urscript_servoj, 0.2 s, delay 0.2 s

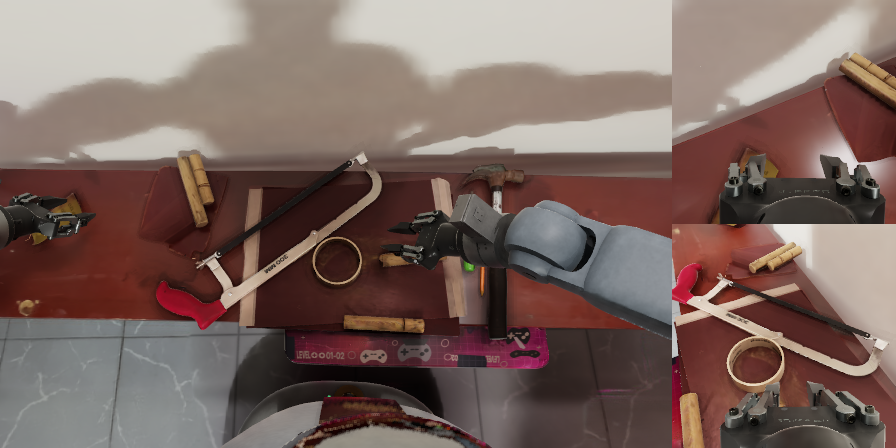R joints 9 28 -72 115 57 -24 -10, 386 -60 97, 22 61 -76, 94 -35 -1, 29. L joints 85 -24 -45 -91 -36 39 37, 430 492 69, 47 -22 -85, -41 -91 1, 60. Camera 109 20 993, 32 1 -95, 4 -100 0
servoj([0.1589, 0.4821, -1.2636, 1.9996, 0.9900, -0.4235, -0.1831]) # right
rq_move(183) # right
servoj([1.4758, -0.4245, -0.7870, -1.5932, -0.6289, 0.6861, 0.6499]) # left
rq_move(106) # left

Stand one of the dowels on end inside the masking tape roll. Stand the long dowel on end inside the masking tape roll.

servoj([0.1755, 0.4831, -1.3054, 1.5360, 0.6789, 0.1671, -0.8641]) # right
rq_move(182) # right
servoj([1.4344, -0.4706, -0.5339, -2.0329, -1.4655, 0.7234, -0.5385]) # left
rq_move(102) # left
